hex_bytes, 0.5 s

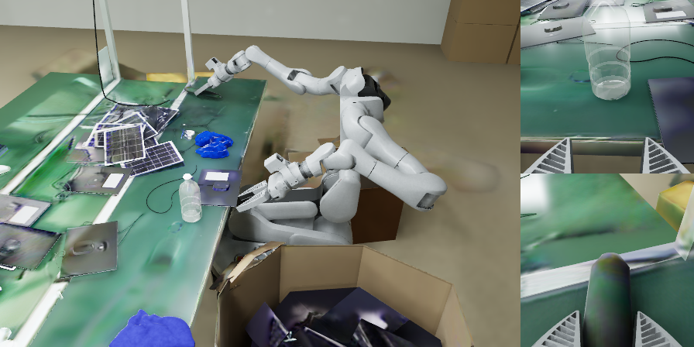R -321 1011 2254, -69 63 35, 45 1 89, 46. L -61 962 1233, -84 54 1, 6 8 100, 61. Camera 1037, 0 56 83, 100 0 0

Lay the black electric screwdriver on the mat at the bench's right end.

7918D07707EA810808A568A493C8967818207FC7C9
